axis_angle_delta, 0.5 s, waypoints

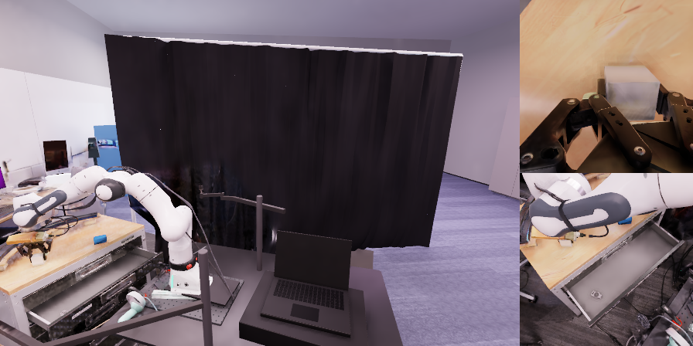R 684 231 27, 0 0 -100, 75 67 0, 46. Camera -738 932 755, 31 -92 -24, -95 -32 0

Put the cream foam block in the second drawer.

position: -3.0 -1.0 3.2; rotation: -0.13 0.03 0.99 2.8; gripper: 0.5
